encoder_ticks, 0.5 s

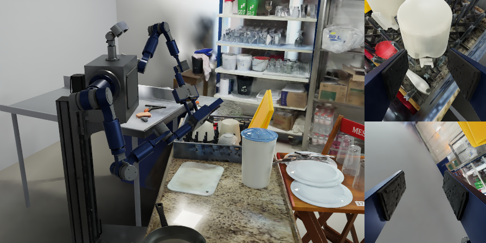R joints -78 85 44 -102 -122 11 -94, 507 11 362, 69 59 42, -23 73 -65, 49. L joints -73 37 142 -110 146 41 146, 351 494 148, 42 -49 -77, -77 -64 -1, 50. Camera 521 -1774 918, -10 93 -34, 99 11 0
1163,3017,2544,883,659,2177,983,49,1214,2473,3659,799,3705,2509,3710,50

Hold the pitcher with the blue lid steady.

937,3206,2625,1021,665,2402,983,50,1214,2473,3659,799,3705,2509,3710,50
